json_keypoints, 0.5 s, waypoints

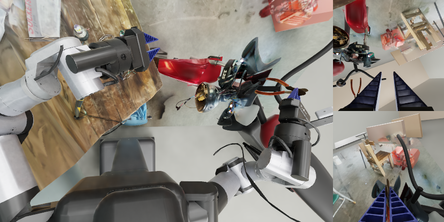R 352 -578 346, 81 -53 -26, -59 -78 -21, 8. L 502 -101 253, 44 -68 -58, 89 27 36, 26. Camera 300 -5 810, -3 -23 -97, 0 -97 23
{"right": {"points": [255.7, -513.9, 377.7, 360.4, -566.8, 349.0, 344.2, -588.4, 343.1]}, "left": {"points": [448.9, -18.7, 323.2, 522.4, -94.3, 261.5, 481.5, -106.9, 245.2]}}

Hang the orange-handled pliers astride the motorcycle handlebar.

{"right": {"points": [157.5, -565.9, 385.0, 238.7, -650.5, 357.5, 222.8, -662.8, 355.6]}, "left": {"points": [448.9, -18.7, 323.2, 522.8, -94.3, 261.7, 481.1, -107.1, 245.1]}}
